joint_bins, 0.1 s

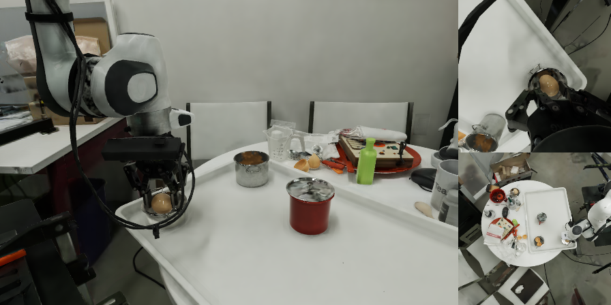R joints 22 39 -1 -139 -6 176 -16, 407 173 52, -3 0 -100, -69 72 2, 50. Camera 158 -363 403, 59 70 -39, 75 -66 -6

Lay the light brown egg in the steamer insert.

128 128 128 128 128 128 128 30
